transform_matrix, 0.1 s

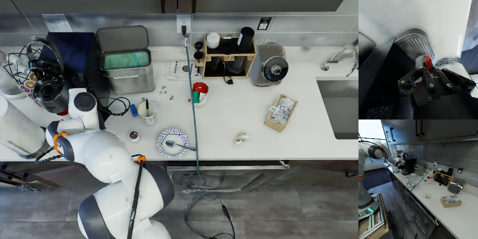R 612 439 123, 26 47 -84, -88 48 0, 18. Camera 143 -49 1061, 45 2 -89, 3 -100 0
matrix: -0.400 -0.879 0.260 0.612 -0.742 0.478 0.470 0.439 -0.538 -0.005 -0.843 0.123; gripper: 0.018

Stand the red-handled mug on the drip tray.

matrix: -0.400 -0.883 0.245 0.619 -0.749 0.469 0.468 0.445 -0.528 0.004 -0.849 0.112; gripper: 0.000
